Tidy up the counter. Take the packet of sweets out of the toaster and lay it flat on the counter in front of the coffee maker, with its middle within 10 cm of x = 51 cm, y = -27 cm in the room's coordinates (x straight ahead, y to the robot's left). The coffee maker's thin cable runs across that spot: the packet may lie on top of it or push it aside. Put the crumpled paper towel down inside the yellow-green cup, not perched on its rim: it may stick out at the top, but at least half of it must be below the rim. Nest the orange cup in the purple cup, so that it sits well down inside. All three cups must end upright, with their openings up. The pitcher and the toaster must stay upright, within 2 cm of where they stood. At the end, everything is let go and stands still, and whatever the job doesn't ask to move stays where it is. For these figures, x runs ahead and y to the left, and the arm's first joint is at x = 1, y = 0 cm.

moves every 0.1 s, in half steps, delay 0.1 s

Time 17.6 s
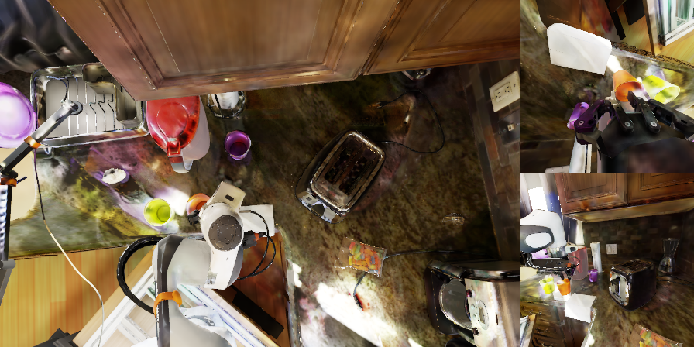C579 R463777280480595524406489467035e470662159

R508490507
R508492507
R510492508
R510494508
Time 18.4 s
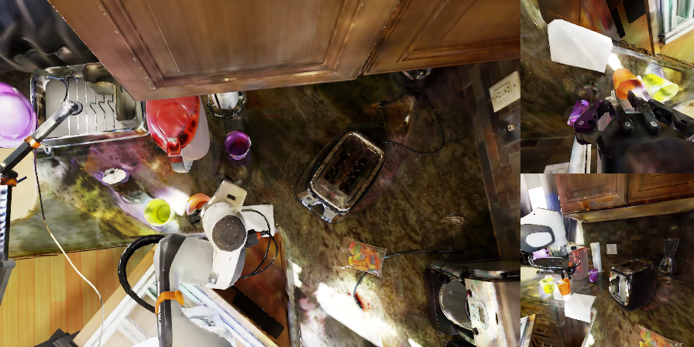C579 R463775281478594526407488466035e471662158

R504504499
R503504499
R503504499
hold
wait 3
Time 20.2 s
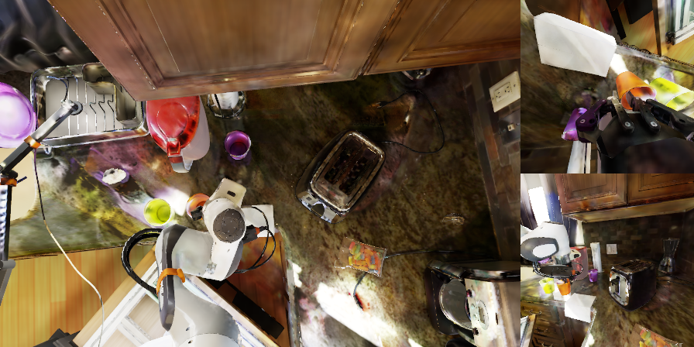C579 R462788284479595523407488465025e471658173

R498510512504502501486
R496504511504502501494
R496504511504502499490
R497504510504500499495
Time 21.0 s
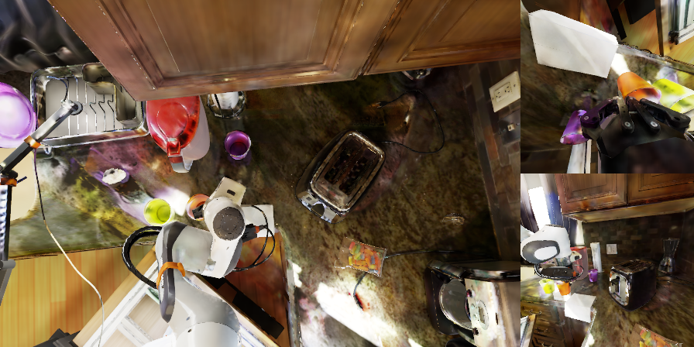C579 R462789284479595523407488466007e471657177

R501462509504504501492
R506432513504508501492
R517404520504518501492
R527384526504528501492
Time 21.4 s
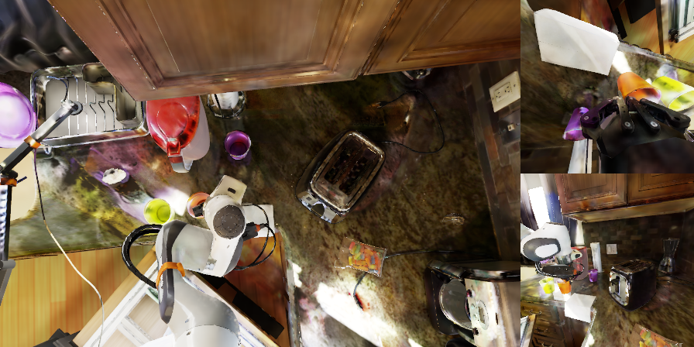C579 R463785286479595524406488467007e471657175

R538380533504540501492
R546384538502546501492
R551400544500550500492
R552416548500552500492
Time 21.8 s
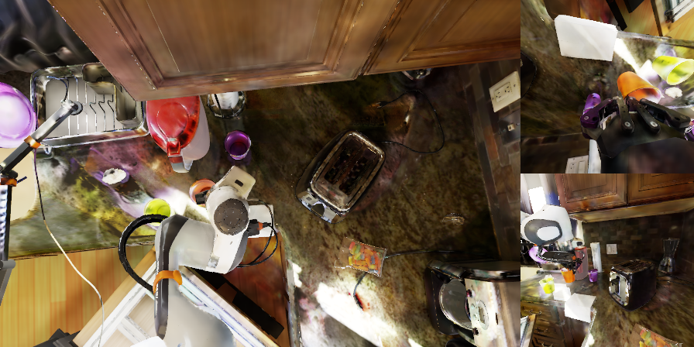C579 R469769292483594529402488483007e467659167

R552436555498554499492
R552454561496556499492
R552472565494556498492
R552484572494556498492
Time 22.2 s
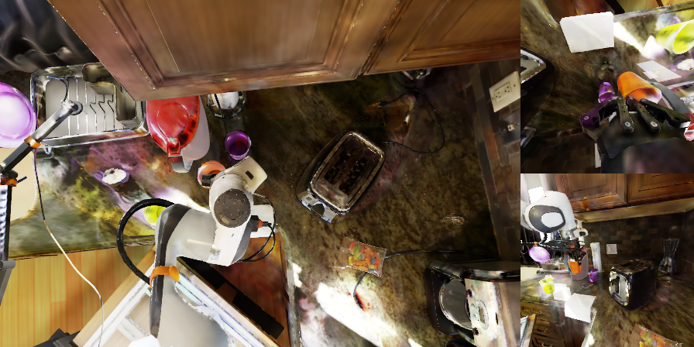C579 R476758300490594534401487508007e463658168

R551496576495556496492
R548502579497556497492
R537504561499542496492
R531510559501538496492
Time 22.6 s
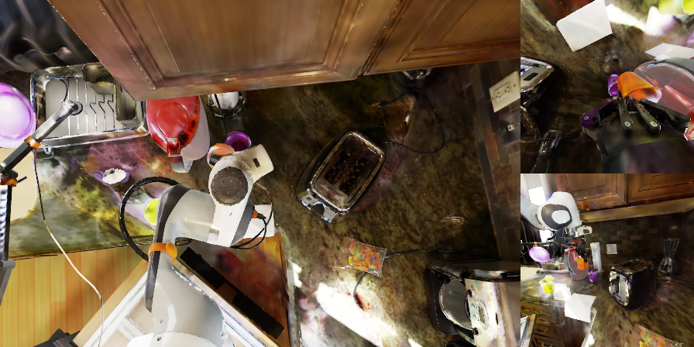C579 R482757309498595532407487533007e460655178

R529512554501536496492
R525512552503536497492
R520506540503528497492
R515508537503524497492
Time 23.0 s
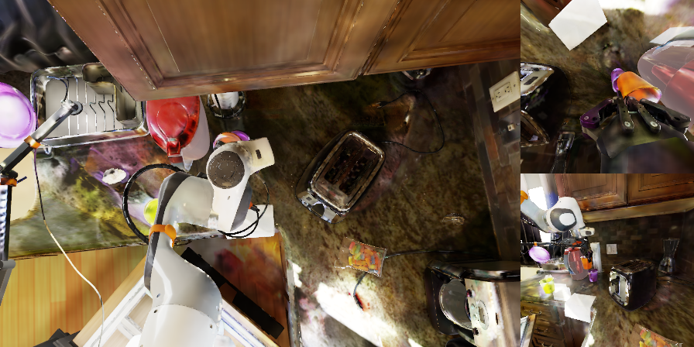C579 R486759316504595531414488549007e459654188

R515506532503522497492
R515504532504522495492
R513504530504520495492
R512504529506520496492
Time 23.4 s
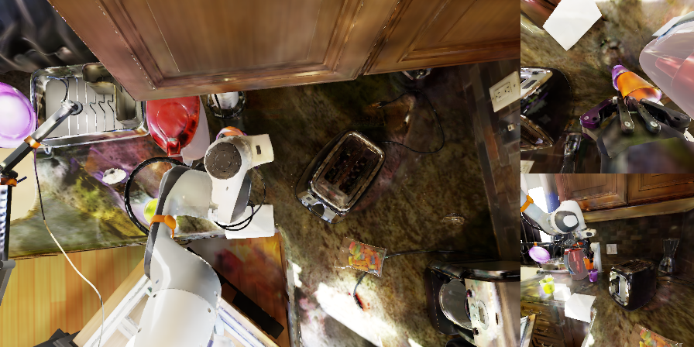C579 R487760319506595530418488555007e458654192

R512504529505518497492
R512504529505518497492
R512500523505514497492
R508498520506510496492
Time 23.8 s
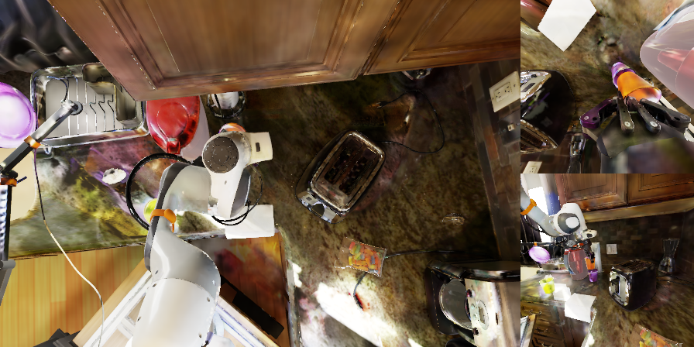C579 R487762321508595529421488561007e458654195

R508496515506508496492
R505494510506506496492
R505492510505506497492
R505492510505506497492
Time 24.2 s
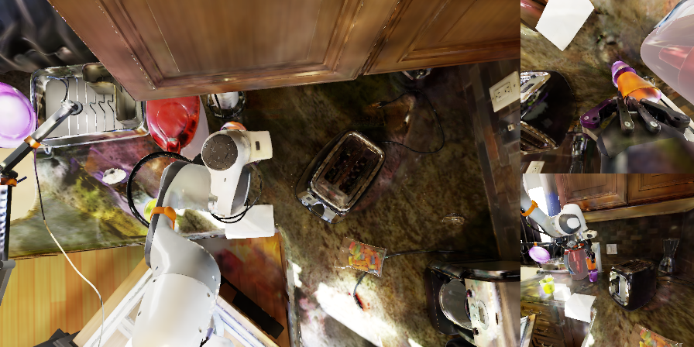C579 R488762322509595529423489562007e458654197

R504494508505504497492
R503496505
hold
hold
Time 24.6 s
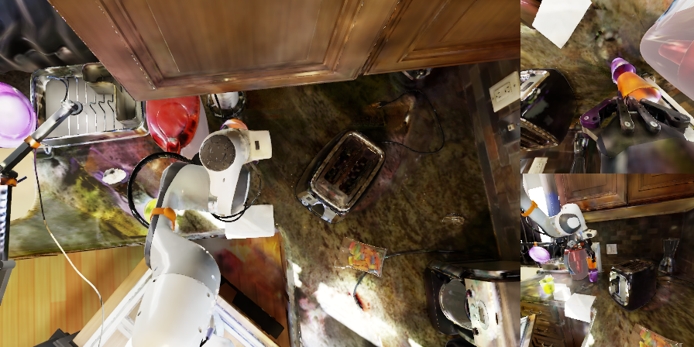C579 R488761323511594531424488564007e458654197

R499502497
R499504497
R499502497
R499502496
R499502496
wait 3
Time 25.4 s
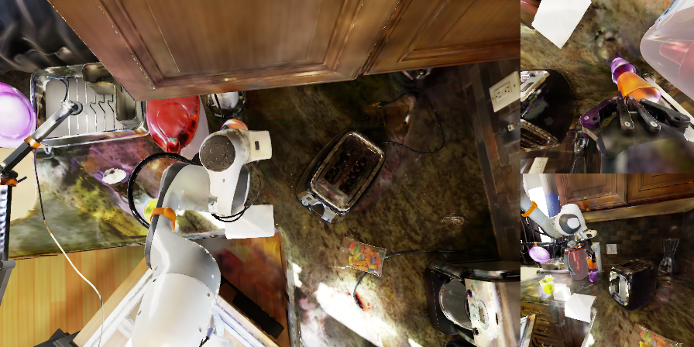C579 R488762323511594531424488564007e458654197

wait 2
R498522499
R498546499
R498544499
R500554500
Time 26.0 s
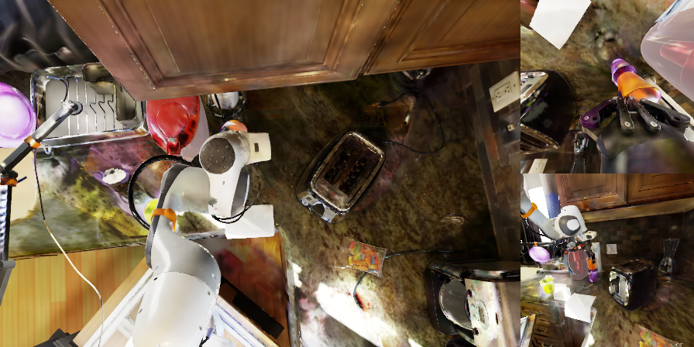C579 R488764323511594532424488563007e458654198

R503552503
R503552505
R504548506
R504540506
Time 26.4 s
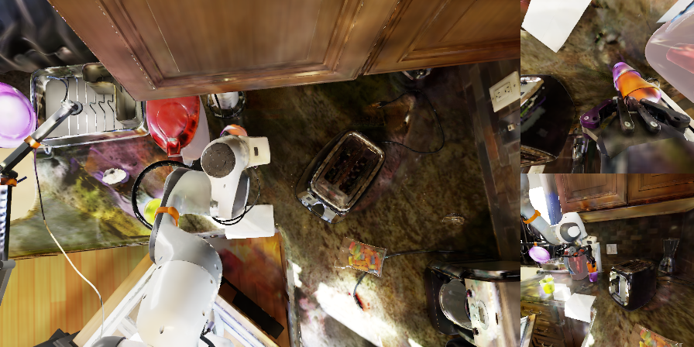C579 R488772323511594531423488563007e458655202

R504532506
R505526504
R503524503
R503524503
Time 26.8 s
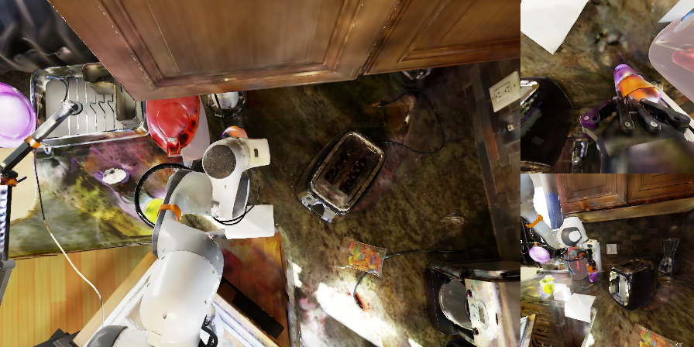C579 R488776323511594531423488563007e459656205

R503524503
R503520503
R505514504497502501520
R505508504499502502520
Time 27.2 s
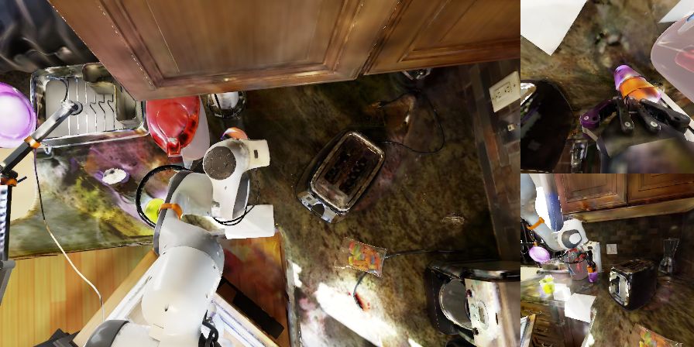C579 R488779323511594531423488563007e459656207

R505504504500502500519
R505504504500502500510
R503504503
R503504503
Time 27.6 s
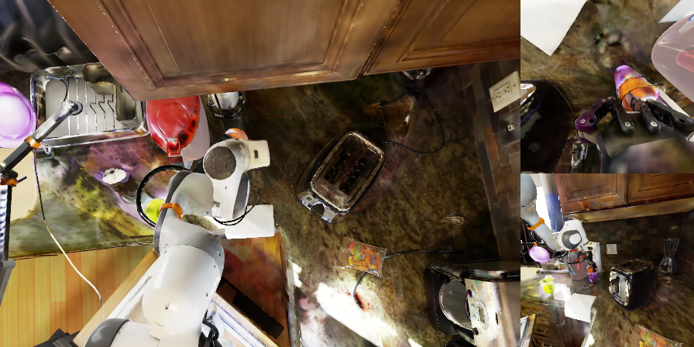C579 R488779323511594531423488563027e459656207

R503504503
R503502503
R503500505
R501498504
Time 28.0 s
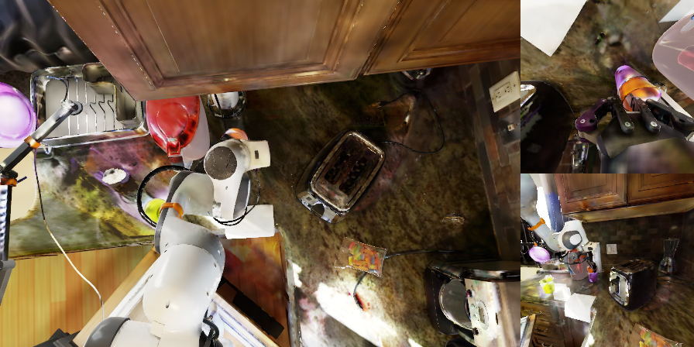C579 R488780323511594531424488564027e459656208

R499498504
hold
hold
R494476492
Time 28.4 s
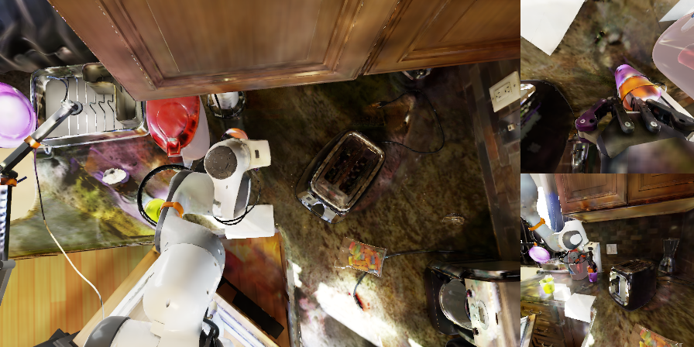C579 R488780323511594531424488564027e459656208

R493450483
R478420470497502503500
R466398455496504507500
R447378443494506511505
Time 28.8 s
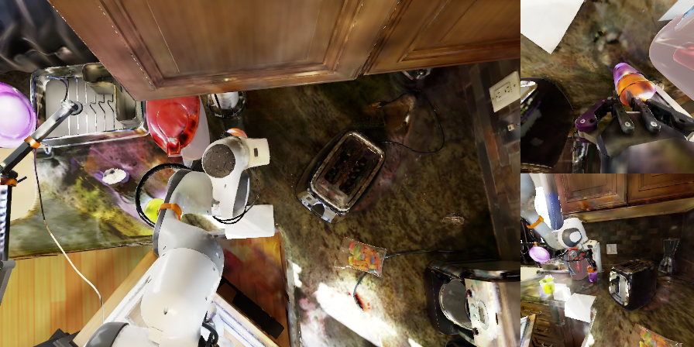C579 R487775323512594531424488564027e459655204

R433368436494508513505
R418362429493512515506
R406362427492512518500
R402364426492514518505
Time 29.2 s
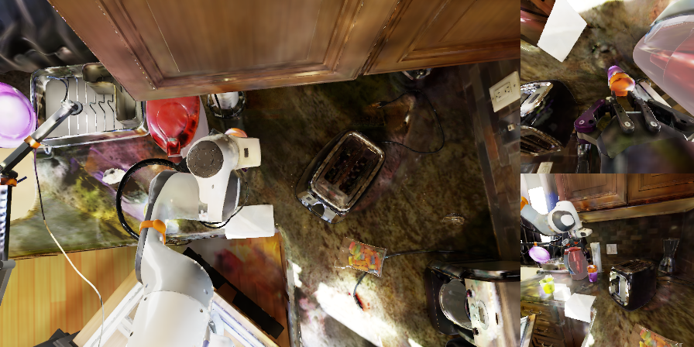C579 R480757318509595529428486568034e457654189

R402368428491512520500
R402388432492512518506
R401406436492512518500
R400438444490512518509
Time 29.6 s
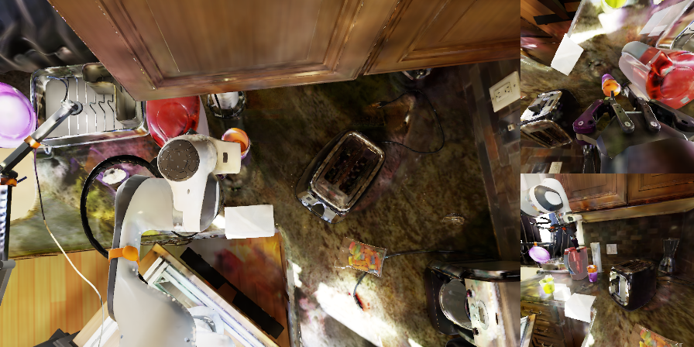C579 R467738310503596527434482573040e456655174

R399464450490510518505
R396492458491510516509
R397510462491510516505e481504481
R397520462491508514510
